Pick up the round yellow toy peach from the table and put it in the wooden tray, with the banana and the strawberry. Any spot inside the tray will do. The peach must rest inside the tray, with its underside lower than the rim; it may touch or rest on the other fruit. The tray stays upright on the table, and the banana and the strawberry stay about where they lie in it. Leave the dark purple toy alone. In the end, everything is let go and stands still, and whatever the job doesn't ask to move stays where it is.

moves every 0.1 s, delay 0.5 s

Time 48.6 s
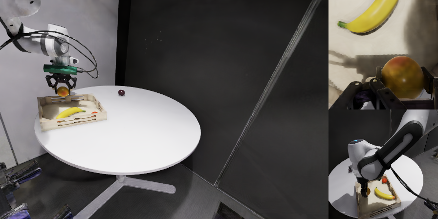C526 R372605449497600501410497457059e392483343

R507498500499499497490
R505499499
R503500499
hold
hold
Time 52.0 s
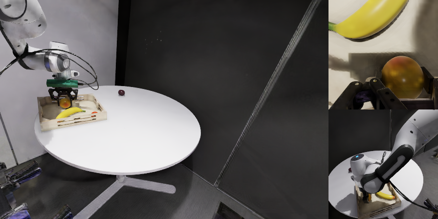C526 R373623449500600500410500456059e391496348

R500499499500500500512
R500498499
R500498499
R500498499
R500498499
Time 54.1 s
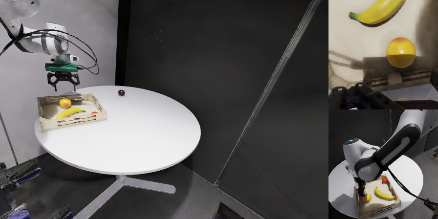C526 R374600453503600503411504455088e390485344

R496499493498500504500
R497498496498499502500
R498497497
R499497498
R500498500
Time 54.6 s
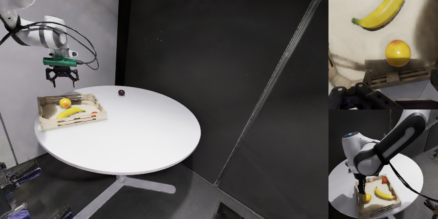C526 R374596451503600501410503456088e390481342

hold
hold
hold
hold
hold
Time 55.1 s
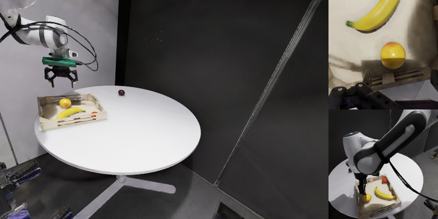C526 R373596449500600499410500457088e391480341

hold
hold
hold
hold
hold
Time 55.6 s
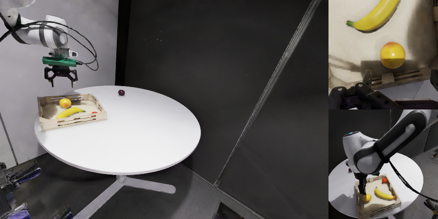C526 R373596449500600499410500456088e391480341

hold
hold
hold
hold
hold
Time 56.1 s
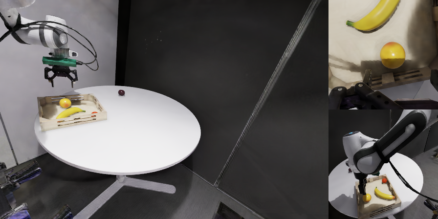C526 R373596449500600499410500456088e391480341

hold
hold
hold
hold
hold
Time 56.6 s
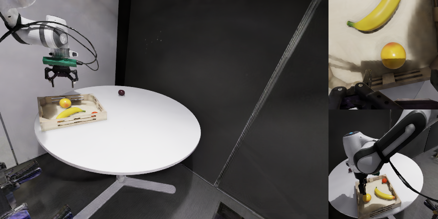C526 R373596449500600499410500456088e391480341

done
